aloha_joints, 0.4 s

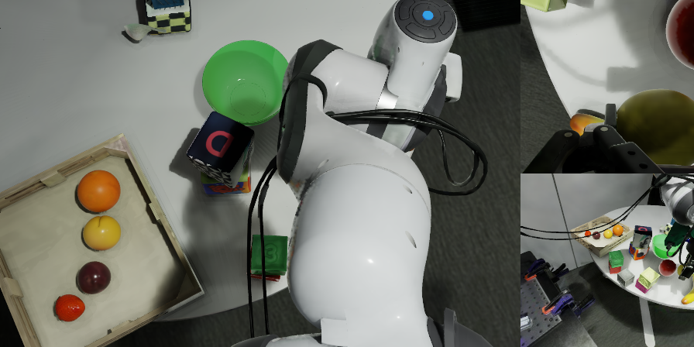R joints -8 47 -25 -94 28 136 30, 600 -342 101, 3 -1 -100, 97 25 2, 61. Camera 348 -27 1070, 24 -11 -96, -42 -91 0
[-0.133, 0.825, -0.444, -1.633, 0.494, 2.376, 0.518, 0.69]

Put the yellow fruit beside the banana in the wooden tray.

[0.059, 0.576, -0.527, -1.811, 0.376, 2.288, 0.682, 0.24]
